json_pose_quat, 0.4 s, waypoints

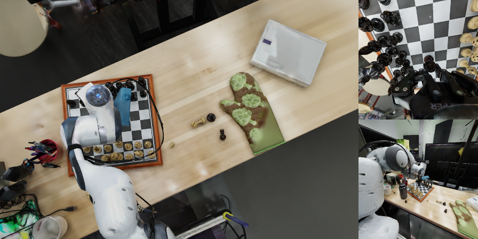R 647 12 76, 5 16 -99, -88 47 3, 27. Camera 337 -167 1413, 13 -6 -99, -43 -90 0
{"arm": {"position": [0.647, 0.012, 0.076], "rotation": [0.064, -0.512, 0.855, 0.056], "gripper": 0.027}}

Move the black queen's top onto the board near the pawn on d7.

{"arm": {"position": [0.646, 0.012, 0.066], "rotation": [0.066, -0.513, 0.854, 0.057], "gripper": 0.005}}
